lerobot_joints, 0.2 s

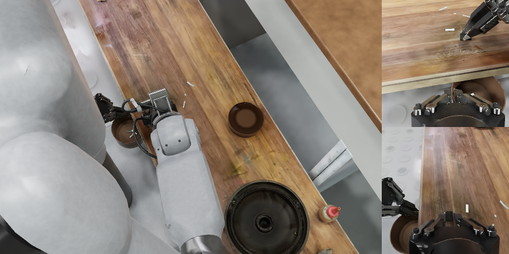R joints -37 59 -56 95 17 -26 -11, 213 133 25, 4 66 -75, 100 -5 0, 15. L joints 110 -69 -7 -96 -13 0 -17, 139 172 -47, 63 -9 -77, -15 -99 -1, 5. Camera 106 -327 995, 17 34 -93, 90 -44 0
{"right_j1.pos": -37.1, "right_j2.pos": 59.1, "right_j3.pos": -56.1, "right_j4.pos": 95.1, "right_j5.pos": 17.1, "right_j6.pos": -25.7, "right_j7.pos": -11.4, "right_grip.pos": 17, "left_j1.pos": 109.8, "left_j2.pos": -68.7, "left_j3.pos": -7.1, "left_j4.pos": -95.8, "left_j5.pos": -13.4, "left_j6.pos": 0.2, "left_j7.pos": -17.4, "left_grip.pos": 6}

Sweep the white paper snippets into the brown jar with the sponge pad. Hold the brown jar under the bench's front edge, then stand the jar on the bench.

{"right_j1.pos": -34.2, "right_j2.pos": 61.0, "right_j3.pos": -54.9, "right_j4.pos": 91.5, "right_j5.pos": 18.2, "right_j6.pos": -24.9, "right_j7.pos": -14.4, "right_grip.pos": 10, "left_j1.pos": 109.8, "left_j2.pos": -68.7, "left_j3.pos": -7.1, "left_j4.pos": -95.8, "left_j5.pos": -13.4, "left_j6.pos": 0.2, "left_j7.pos": -17.4, "left_grip.pos": 0}
